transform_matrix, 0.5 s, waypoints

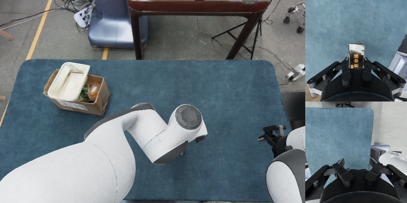R 313 -358 321, 1 -1 -100, -100 -3 -1, 85. L 392 -120 108, 0 0 -100, -97 -26 0, 43. Camera 248 -31 867, 39 0 -92, 2 -100 0
right matrix: 0.031 -0.999 0.011 0.313 -0.999 -0.032 -0.009 -0.358 0.010 -0.011 -1.000 0.321; gripper: 0.085
left matrix: 0.258 -0.966 0.003 0.392 -0.966 -0.258 0.000 -0.120 0.001 -0.003 -1.000 0.108; gripper: 0.043

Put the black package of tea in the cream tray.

right matrix: 0.032 -0.999 0.011 0.312 -0.999 -0.032 -0.010 -0.358 0.010 -0.011 -1.000 0.320
left matrix: 0.590 -0.807 -0.001 0.464 -0.807 -0.590 0.000 0.022 -0.001 0.000 -1.000 0.218; gripper: 0.003
